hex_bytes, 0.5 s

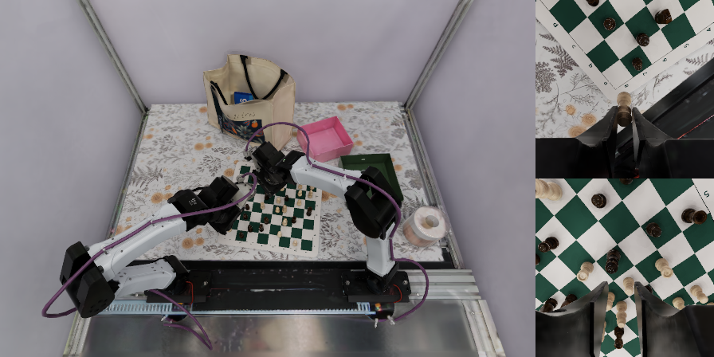R -10 890 477, -31 89 33, 72 -1 69, 29. L -139 846 333, 29 90 31, 71 1 -70, 15. Camera 964, -2 86 50, 100 2 0

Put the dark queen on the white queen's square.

8088018108007F77FBA8B7F97FE7FF800800800FFF
